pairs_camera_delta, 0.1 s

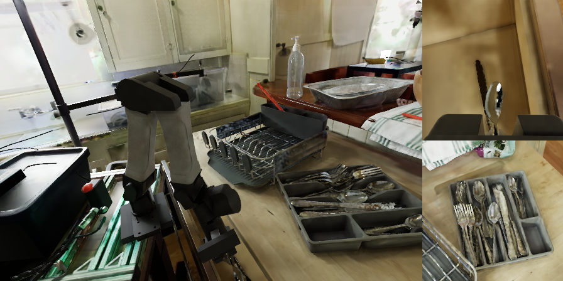R 53 332 577, 43 90 -1, -90 43 -9, 6. Camera 444, -11 -90 -43

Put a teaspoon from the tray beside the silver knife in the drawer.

position x=+16 y=+5 z=+10 rotation rx=+1.0 ry=+1.2 rz=-2.7 grip=-6
